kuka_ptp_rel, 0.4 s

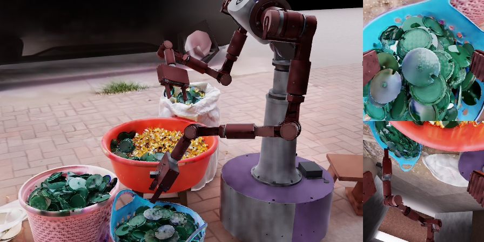R joints 158 -92 -89 -96 46 116 75, 356 -78 704, -10 68 -73, -82 -47 -33, 92. L joints 37 81 -64 -80 3 56 -29, 497 373 445, 50 0 -86, 0 -100 0, 92. Camera 541 1834 1284, -10 -93 -34, -99 11 0

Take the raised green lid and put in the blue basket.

R: PTP_REL {A1 -2.02, A2 2.61, A3 6.54, A4 -10.77, A5 5.84, A6 10.26, A7 3.48}
R: GRIP(92.0)
L: PTP_REL {A1 2.43, A2 -2.29, A3 -0.72, A4 -14.98, A5 -1.37, A6 11.69, A7 0.79}
L: GRIP(91.6)
